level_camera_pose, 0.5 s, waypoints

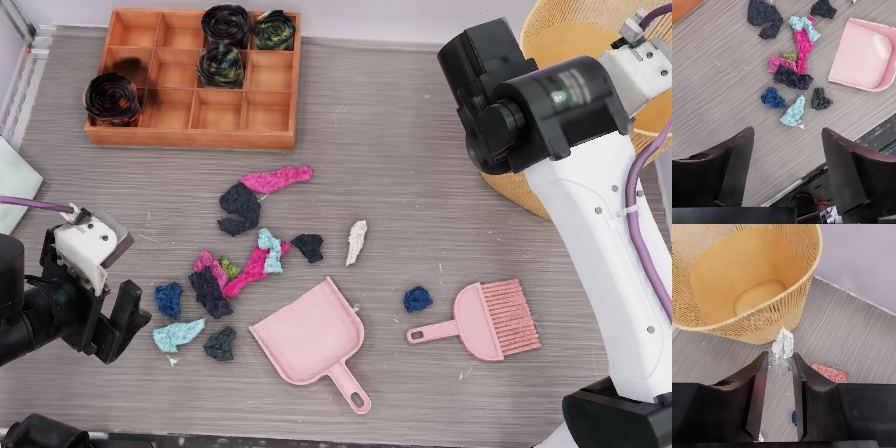R 267 536 340, 75 48 46, 48 9 -87, 25. L -242 658 195, 45 67 59, 80 0 -60, 70. Camera 863, 1 92 40, 100 -2 0
R567634335575548546548509413025 L440665299545567559580500440070

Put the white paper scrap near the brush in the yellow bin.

R588626358591526533534500406000
